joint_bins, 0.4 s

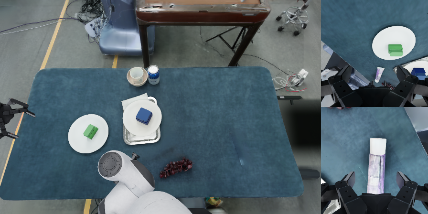R joints 55 12 -2 -145 2 157 127, 283 115 61, 0 0 -100, -85 52 0, 76. L joints 13 17 27 -106 -19 92 -64, 429 507 241, -21 -46 -86, 91 -42 0, 85. Camera 247 -27 884, 39 1 -92, 2 -100 0

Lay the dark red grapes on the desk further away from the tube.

113 102 124 107 125 123 63 241 128 128 128 128 128 128 128 255
